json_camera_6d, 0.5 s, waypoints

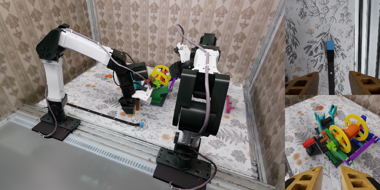R 139 -105 744, -46 3 89, 85 -26 45, 20. L -35 75 765, 24 87 43, -40 49 -77, 39. Camera 598, 0 -82 -58
{"right": {"position": [0.139, -0.105, 0.744], "rotation": [-0.242, -0.965, -0.098, 0.852, -0.260, 0.454], "gripper": 0.020}, "left": {"position": [-0.035, 0.075, 0.765], "rotation": [0.886, -0.014, -0.464, -0.398, 0.492, -0.775], "gripper": 0.039}}

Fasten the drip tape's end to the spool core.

{"right": {"position": [0.153, -0.113, 0.727], "rotation": [-0.292, -0.930, -0.222, 0.767, -0.366, 0.526], "gripper": 0.022}, "left": {"position": [-0.019, 0.091, 0.769], "rotation": [0.889, -0.003, -0.459, -0.389, 0.526, -0.757], "gripper": 0.039}}
